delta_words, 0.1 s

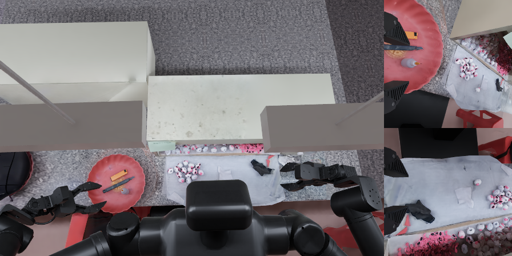R 365 1124 145, -42 91 2, 5 0 100, 49. L -351 1129 80, 65 71 26, 38 0 -93, 59. Camera 1283, 0 95 30, 100 0 0

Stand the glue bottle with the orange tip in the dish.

done
